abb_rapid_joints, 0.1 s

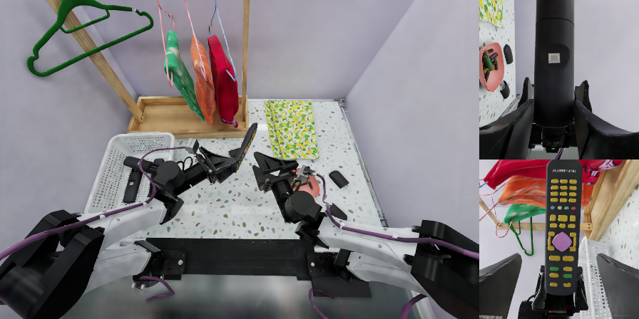R joints 54 81 22 60 36 88, 286 -32 210, 95 31 0, 0 -1 -100, 85. L joints -25 81 22 59 29 -91, 280 48 206, 58 -81 -2, 5 1 100, 46. Camera 29 26 703, 47 0 -88, 1 -100 0
T_ROB_R: MoveAbsJ [53.9,81.4,21.8,60.2,36.0,88.2], vmax, fine, tool0;
T_ROB_R: g_MoveTo 85.2;
T_ROB_L: MoveAbsJ [-24.9,81.3,21.6,58.5,29.1,-91.4], vmax, fine, tool0;
T_ROB_L: g_MoveTo 46.5;

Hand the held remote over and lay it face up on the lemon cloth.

T_ROB_R: MoveAbsJ [49.9,82.9,23.0,59.8,27.8,89.9], vmax, fine, tool0;
T_ROB_R: g_MoveTo 84.4;
T_ROB_L: g_MoveTo 0.0;
